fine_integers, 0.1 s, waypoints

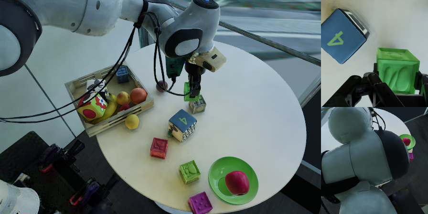R 677 -200 138, 0 -1 -100, 77 64 0, 50. Camera 191 -442 758, 46 37 -81, 63 -77 0
67696,-19975,13777,13244,28435,-85,4967

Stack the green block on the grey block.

70993,-21586,12610,9894,29833,24,901
